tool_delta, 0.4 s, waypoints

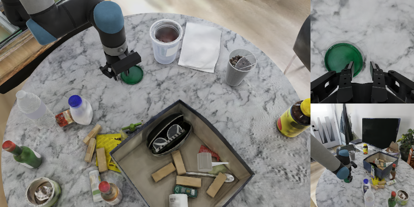R -124 779 517, 0 100 1, -83 0 -56, 32. Camera 819, 0 89 45, 100 0 0

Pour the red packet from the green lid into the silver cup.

R502500471499501501553
